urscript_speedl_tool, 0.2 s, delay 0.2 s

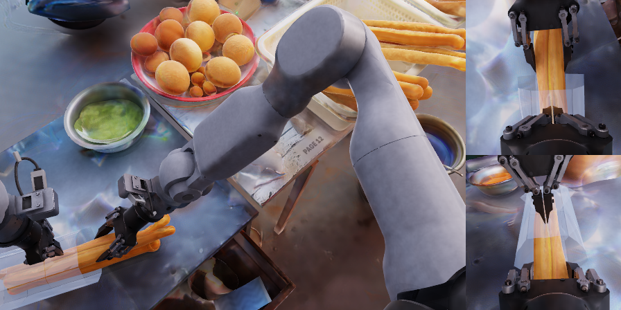R -302 793 217, -72 62 -31, -30 11 95, 52. L -364 751 196, 3 100 0, 31 0 -95, 3. Camera 856, 0 86 50, 100 0 0

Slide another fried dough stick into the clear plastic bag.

speedl(in_tool([-0.002, 0.005, -0.003, -0.05, 0.01, -0.01]), a=5) # right
rq_move(61) # right
speedl(in_tool([0.000, 0.000, -0.004, 0.00, 0.00, 0.00]), a=5) # left
rq_move(187) # left
